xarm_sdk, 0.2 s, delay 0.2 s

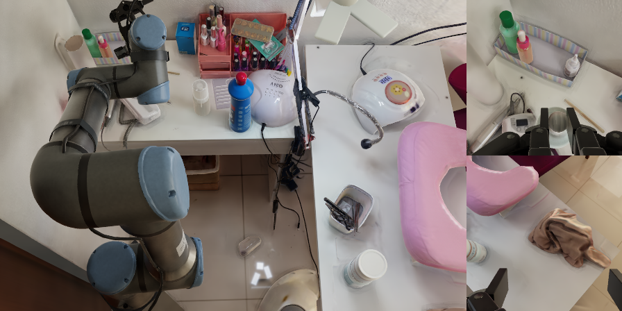R 379 -368 418, 47 -2 -88, -2 -100 1, 88. L 423 736 223, 13 57 -81, 98 -22 0, 18. Camera 67 -23 1240, 29 30 -91, 72 -70 0
right.set_servo_cartesian([378.8, -368.3, 417.9, 179.3, -28.3, -1.0])
right.set_gripper_position(850)
left.set_servo_cartesian([422.8, 736.4, 222.7, 179.9, -35.7, 77.4])
left.set_gripper_position(175)

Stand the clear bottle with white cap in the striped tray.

left.set_servo_cartesian([445.3, 859.4, 212.0, 179.9, -35.7, 76.8])
left.set_gripper_position(2)
